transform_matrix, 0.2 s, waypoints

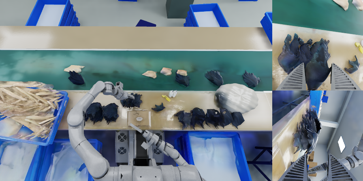R 341 80 121, 56 83 5, -17 5 98, 55. L 580 100 115, 13 -43 -89, -2 -90 43, 67. Camera 53 55 1360, 44 -1 -90, -1 -100 1
right matrix: -0.811 -0.170 0.560 0.341 0.560 0.054 0.827 0.080 -0.170 0.984 0.052 0.121; gripper: 0.055
left matrix: 0.991 -0.019 0.134 0.580 0.041 -0.903 -0.428 0.100 0.129 0.430 -0.894 0.115; gripper: 0.067

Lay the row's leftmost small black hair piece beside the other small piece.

right matrix: -0.811 -0.169 0.560 0.340 0.560 0.053 0.827 0.080 -0.170 0.984 0.052 0.121; gripper: 0.056
left matrix: 0.987 -0.109 0.120 0.563 -0.050 -0.908 -0.416 0.070 0.154 0.404 -0.902 0.108; gripper: 0.062
